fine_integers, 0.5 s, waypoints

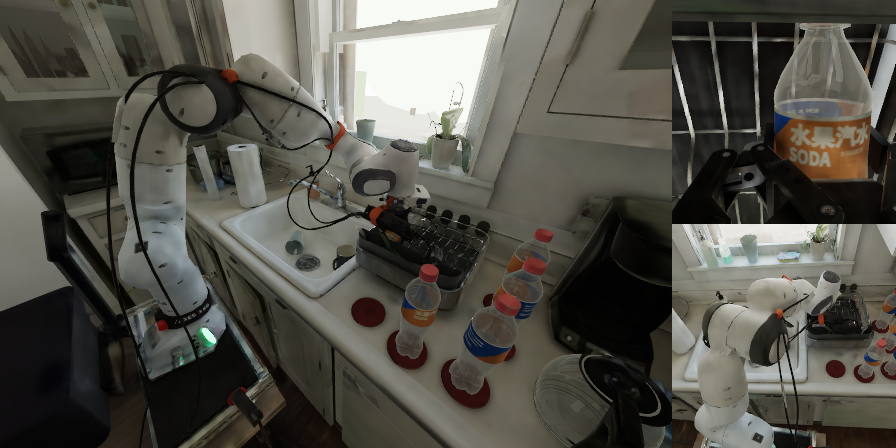R 590 -254 83, 21 8 -97, -10 99 6, 66. Camera 0 -594 563, 58 61 -54, 73 -69 0
58965,-25426,8349,-1423,29220,1058,6553

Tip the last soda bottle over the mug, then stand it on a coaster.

59772,-25408,8059,-1401,29174,1264,2566
